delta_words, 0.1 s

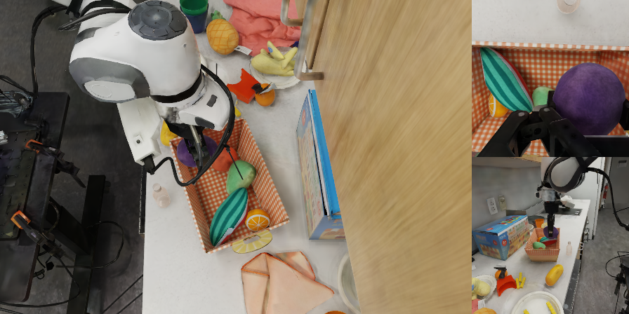R -79 694 373, 5 100 -1, -37 3 93, 60. Camera 848, 0 89 46, 100 0 0

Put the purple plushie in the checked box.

R right 15 down 60 near 6 cw 2 tipleft 2 close 40
